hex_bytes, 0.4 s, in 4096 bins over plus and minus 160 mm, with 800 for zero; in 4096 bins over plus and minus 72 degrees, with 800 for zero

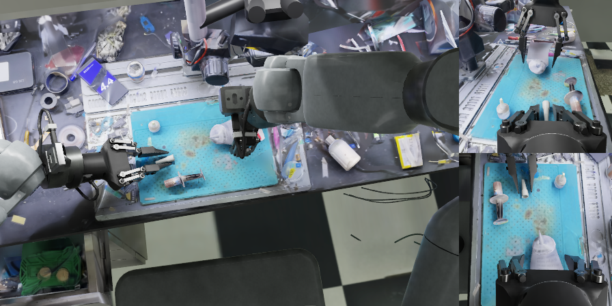R 0 1174 344, -27 96 5, -11 -9 99, 68. L -122 1185 295, 83 51 22, 27 -2 -96, 24. Camera 1209, 0 97 25, 100 0 0

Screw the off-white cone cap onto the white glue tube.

7F07FC85580080080047A7FF800848800800800C65
